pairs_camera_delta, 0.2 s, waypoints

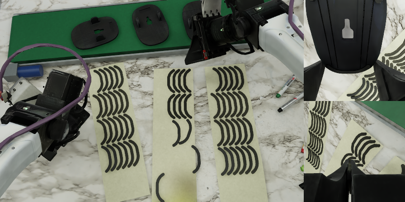R 89 -104 852, -65 10 76, 73 -23 65, 0. L -205 71 841, -29 1 96, 62 -76 19, 80. Camera 852, -9 -38 -92

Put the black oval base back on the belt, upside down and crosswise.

R: position x=+0 y=-1 z=+0 rotation rx=-0.1 ry=+0.1 rz=+0.1 | L: position x=-37 y=-86 z=-25 rotation rx=-3.3 ry=+5.4 rz=+14.1 grip=-17
